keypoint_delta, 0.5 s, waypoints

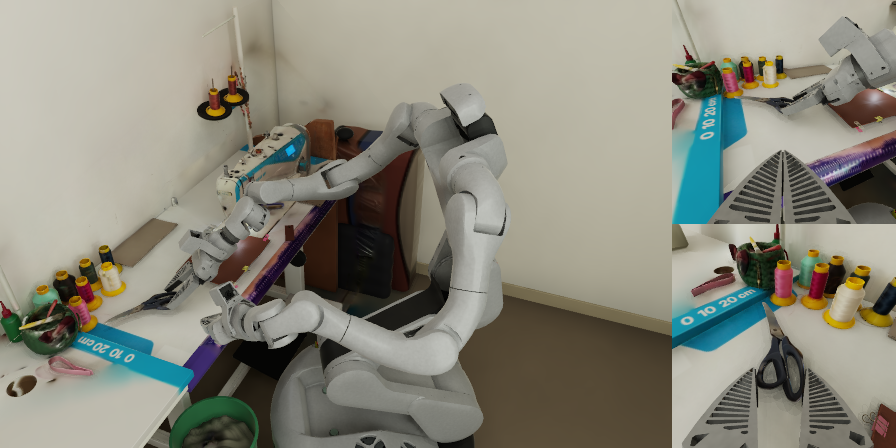R -464 1023 1134, -70 67 -25, -34 0 94, 63. L -327 963 973, -61 56 56, 68 0 73, 0. Base. Camera 1057, 0 56 83, 100 0 0

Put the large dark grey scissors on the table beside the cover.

R496512496486500538514500462 L500500500500501499500501499 B500500500
